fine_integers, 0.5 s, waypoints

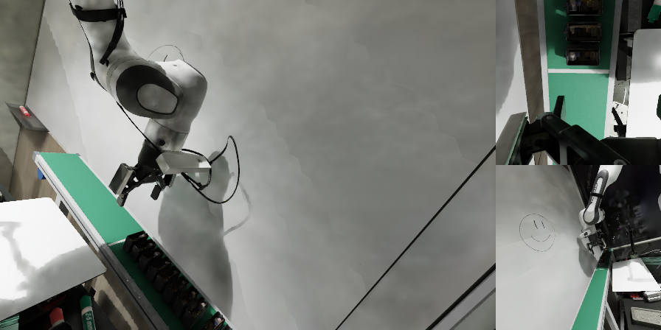R 433 -81 190, -1 2 -100, -100 3 1, 89. Camera 92 -425 511, 91 34 -23, 41 -79 45
43297,-8133,18977,-21823,22501,254,8886

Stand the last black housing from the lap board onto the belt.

41585,-7532,20227,-21567,22839,69,8900
